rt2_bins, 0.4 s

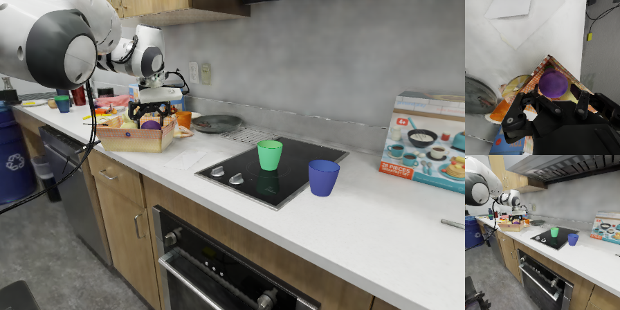R 681 474 88, 6 28 -96, -96 28 2, 82. Camera 163 -372 351, 70 60 -37, 65 -76 0

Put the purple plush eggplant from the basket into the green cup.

0 128 128 120 127 128 128 14
